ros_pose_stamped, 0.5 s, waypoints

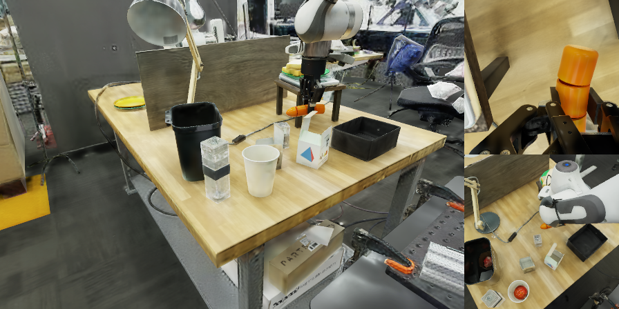R 606 -173 108, 1 1 -100, -91 41 0, 32. Camera 1 554 420, 73 -50 -46, -58 -82 -4
pose: {position: {x: 0.6057, y: -0.1732, z: 0.1078}, orientation: {x: -0.542, y: 0.840, z: 0.003, w: 0.007}}
gripper: {position: 0.0322}

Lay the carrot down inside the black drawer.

pose: {position: {x: 0.4368, y: -0.2679, z: 0.1091}, orientation: {x: -0.463, y: 0.887, z: 0.004, w: 0.002}}
gripper: {position: 0.0000}
